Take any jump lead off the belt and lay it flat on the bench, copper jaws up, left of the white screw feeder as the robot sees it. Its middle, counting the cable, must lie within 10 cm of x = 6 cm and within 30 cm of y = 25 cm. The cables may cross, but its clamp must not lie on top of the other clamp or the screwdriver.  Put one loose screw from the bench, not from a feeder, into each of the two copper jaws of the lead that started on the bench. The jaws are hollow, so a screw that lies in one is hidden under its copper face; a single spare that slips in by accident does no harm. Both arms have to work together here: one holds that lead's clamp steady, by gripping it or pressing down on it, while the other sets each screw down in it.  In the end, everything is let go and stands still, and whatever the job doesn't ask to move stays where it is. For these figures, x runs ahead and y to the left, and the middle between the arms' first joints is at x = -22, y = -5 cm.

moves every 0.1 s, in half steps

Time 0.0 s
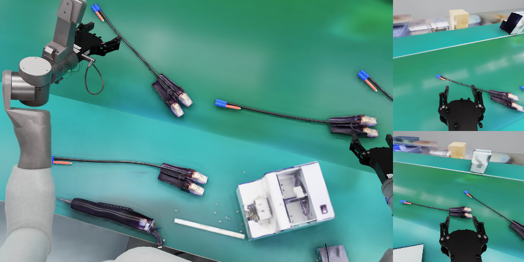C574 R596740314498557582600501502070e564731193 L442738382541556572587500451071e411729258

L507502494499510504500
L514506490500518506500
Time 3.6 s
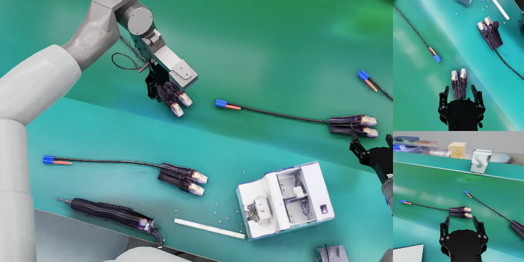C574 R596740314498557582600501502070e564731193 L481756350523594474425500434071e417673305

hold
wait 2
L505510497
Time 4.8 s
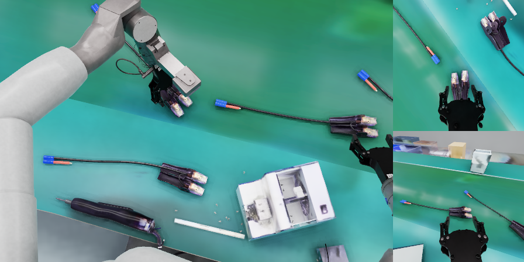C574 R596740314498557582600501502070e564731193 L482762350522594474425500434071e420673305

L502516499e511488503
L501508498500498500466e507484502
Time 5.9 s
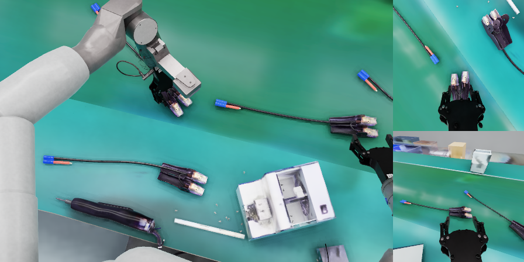C574 R596740314498557582600501502070e564731193 L482763349522594474425500434054e421671305

R486486504497492497460 L495482497
R474472505493484496460 L488464493
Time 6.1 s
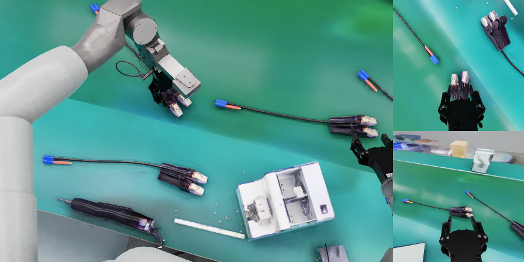C574 R595740314496558581600500504058e565731193 L482763349522594474425500434054e420671305

R459454509492474492460 L474448488500494500490
R449446511489468490475 L464440481500490500490
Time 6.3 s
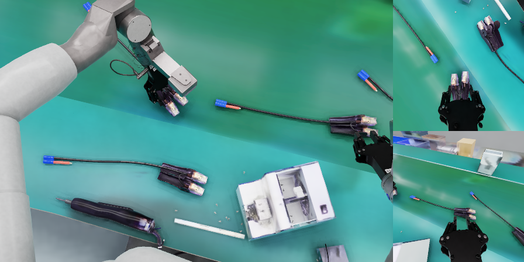C574 R590736315490561578599499513027e572728194 L479758348523594475426499432054e416667305

R443450511489468489487 L454450475500484500490e426444480
R442454509491468488500 L449462472501480498490e425448474
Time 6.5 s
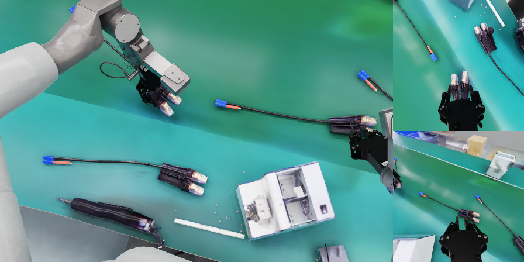C574 R583730316482566573596496528015e581723198 L474752345525594476432500427054e407661302

R462470504494480493500 L458482482502488501490
R461474502494482491500 L464490483500486500490
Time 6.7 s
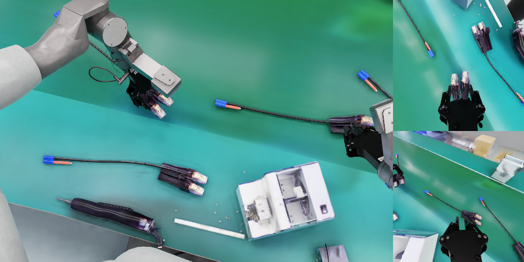C574 R579728316478568570594495534015e586720200 L470750343526594478436500423054e401658300

R440476501490474492500 L463494479500482500490
R453476502494478493500 L466498482500486500490
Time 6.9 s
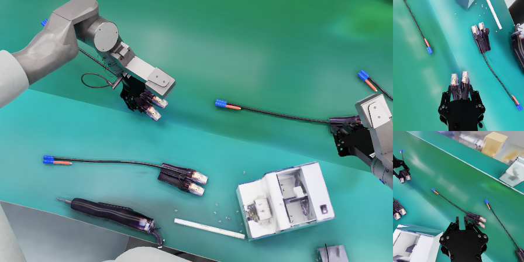C574 R573726316474571566591494541015e590717202 L467750341527594480440500420054e397657298

R456482499494480493500 L471498483500486500490
R439486496492476492500 L466498480500482500490e460482473
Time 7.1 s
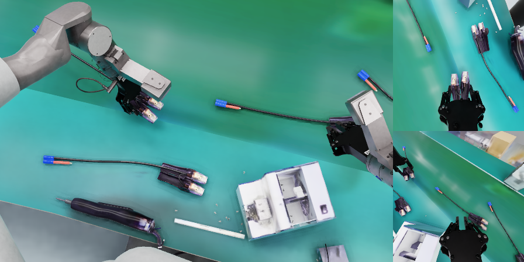C574 R569725316471573562588494548015e593715205 L464750340528594481444500417054e393657296

R444486498494480491500 L466498482500484500490e465482476
R443490496494478493500e532458529 L464498483500484500490
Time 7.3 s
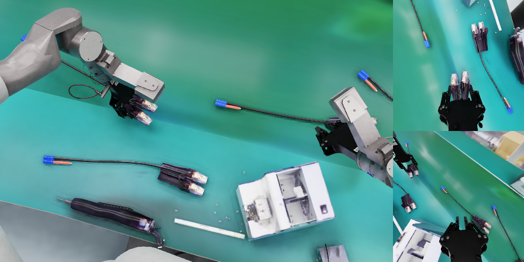C574 R561723315467576557582493556015e596710209 L460750338529594483451500413054e388655293

R435494490492474492500e536452534 L464498481500482500490
R450496491492480492500 L468500482500484500490
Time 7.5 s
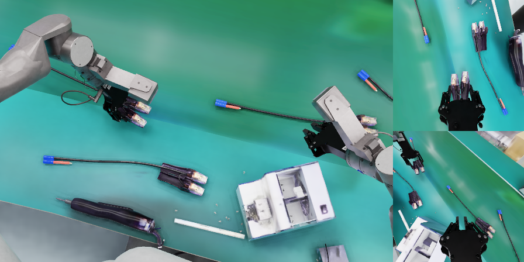C574 R555723314465578551577493563015e599706212 L456750336530594485457500410054e384655290

R446498490492480494500 L468498482500484500490
R436502486492476492500 L464498481500482500490
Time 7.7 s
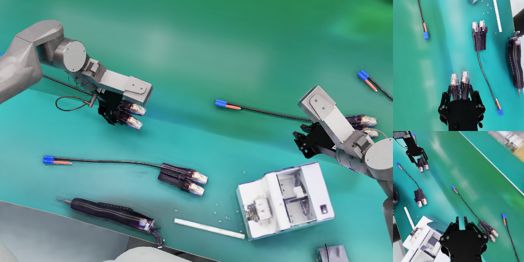C574 R549724312463581546572494569015e601704215 L453750334531594487462499407054e381655287

R447502487494478491500e517462535 L469498483500484500490
R447502487494478493500e517460535 L468502482499484498490
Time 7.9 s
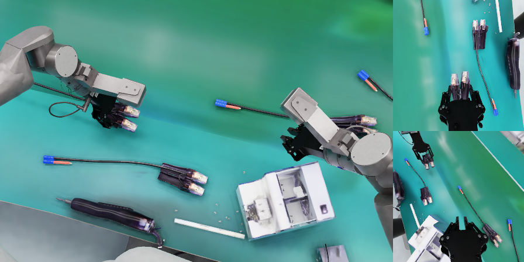C574 R543724311461583540566494575015e602701219 L449750332532594489468499405054e377656283

R442506484492476492500 L461506479502482499490
R446506485494478493500 L464506481500484500490
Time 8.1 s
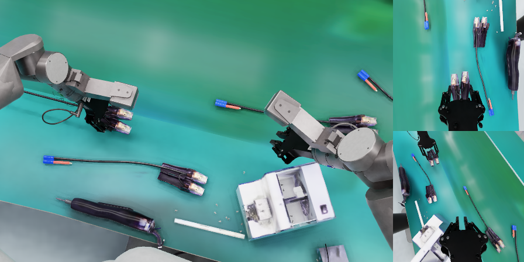C574 R537725309460585534559495581015e603698223 L445751330533594491474500403054e373656279

R446508483494480493500 L468514480499486498490
R441514480492478492500e502468545 L464522481500486500490
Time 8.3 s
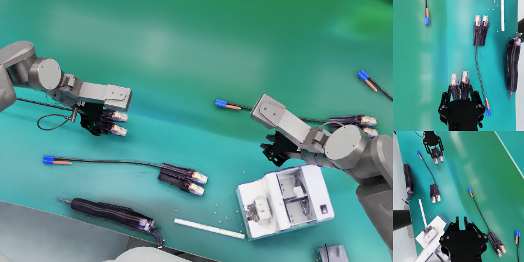C574 R531727307459587529553496585015e602696227 L442752328533594493479500402054e370658275

R443512480492478494500e500464546 L461526479500486500490
R476504494497488495500 L480516487500492500490
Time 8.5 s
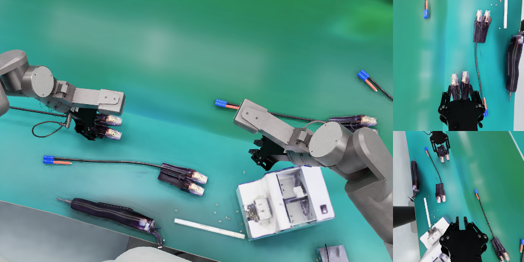C574 R527728305459588524547498588015e602693231 L439755327534594494483500401054e368659272

R478504495497490497500 L487518491
R473506491497490497500 L490520492
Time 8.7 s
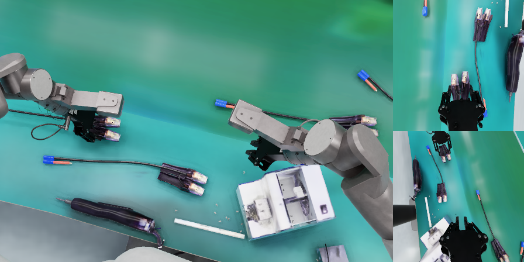C574 R524728304460589522544498590015e602692233 L438756326534594495484500401054e368659272

R470506489497488497500e498478523 L487524491e494516491
R475506492497490497500e501472520 L488520495500498500490e494516491
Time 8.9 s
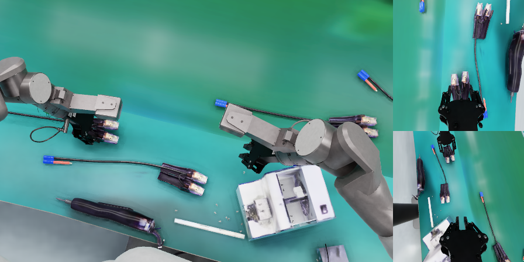C574 R522729303459589519541499591015e602691235 L437758326533594495483500401054e367660271

R484504496499492496500 L492516494
R486502495499494498500 L493512498
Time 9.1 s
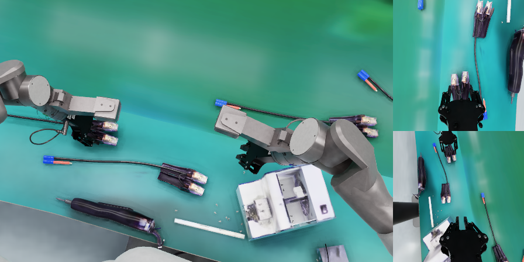C574 R520730302460590517538499592015e601688237 L436760325534594495484500401054e367661270

R486502495498496499500 L495510497
R486504495498496499500 L493512498500498500490
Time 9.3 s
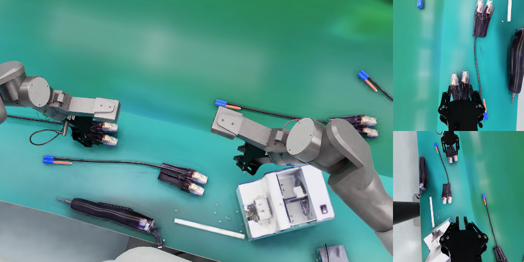C574 R519730302460590516537500593015e601688238 L436760325534594495484500401054e367662270

R489504497499496498500e501478512 L493510498
R493502498e506476507 L495510497
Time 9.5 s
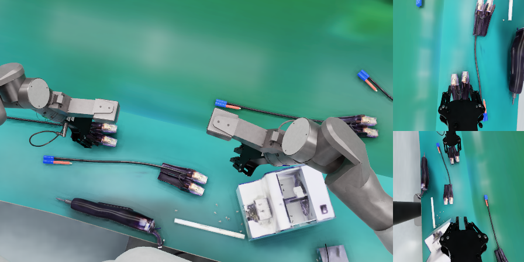C574 R517730301460590515536500593015e601687239 L435762324534594495485500401054e366662270

R503498503 L498508499
L498506499498500501517
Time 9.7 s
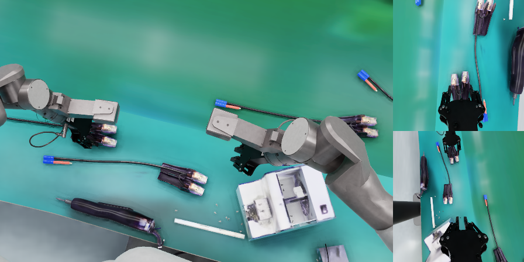C574 R517730301461591515536500593015e601685239 L435762324534594495485500401055e367662270

L500502500500500500517
L500502500500500500513
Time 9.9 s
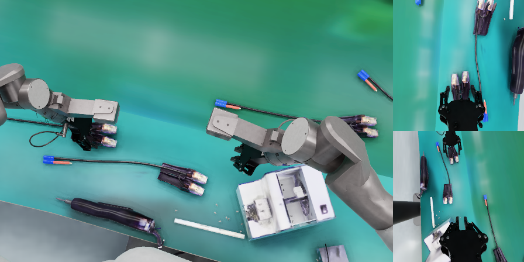C574 R517730301461591515536500593015e601685239 L435762324534594495485500401068e367662270

hold
hold
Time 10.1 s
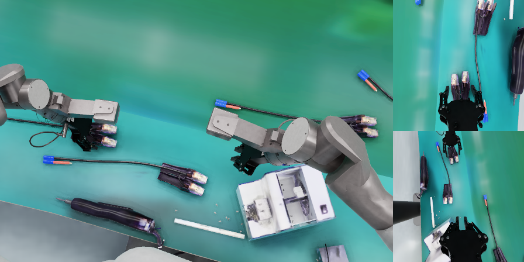C574 R517730301461591515536500593015e601685239 L435762324534594495485500401069e367662270

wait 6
R482506486497496495500 L507478496498502492500
R464512472494494487500 L516458492496504485500
